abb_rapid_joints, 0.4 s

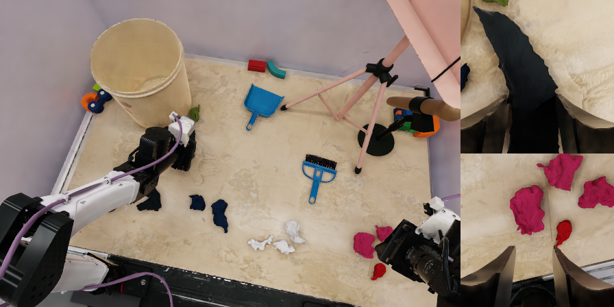R joints -19 59 48 -55 -1 0, 191 -363 124, 39 -13 -91, -32 -95 0, 38. L joints -14 97 40 15 2 4, 381 201 21, 71 -24 -67, -32 -95 0, 49. Camera 147 10 755, 32 6 -94, 19 -98 0
T_ROB_R: MoveAbsJ [-19.0,58.7,47.7,-55.3,-1.2,-0.3], vmax, fine, tool0;
T_ROB_R: g_MoveTo 38.1;
T_ROB_L: MoveAbsJ [-13.9,97.2,40.2,15.1,2.1,4.5], vmax, fine, tool0;
T_ROB_L: g_MoveTo 48.7;

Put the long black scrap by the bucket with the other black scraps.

T_ROB_R: g_MoveTo 38.9;
T_ROB_L: MoveAbsJ [-19.4,85.0,44.8,-0.7,-6.8,-11.2], vmax, fine, tool0;
T_ROB_L: g_MoveTo 44.7;
